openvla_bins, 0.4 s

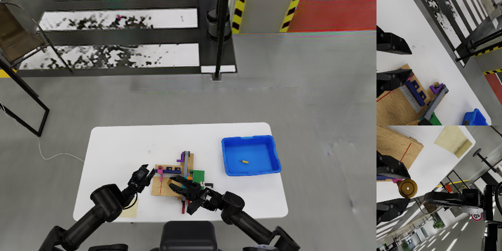R -86 290 1188, -86 -29 42, 12 -92 -38, 41. L -205 228 1203, 25 -33 91, 82 57 -2, 31. Camera 1339, -2 -49 -87

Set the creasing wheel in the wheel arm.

127 129 128 128 128 128 0 169 173 76 63 169 95 77
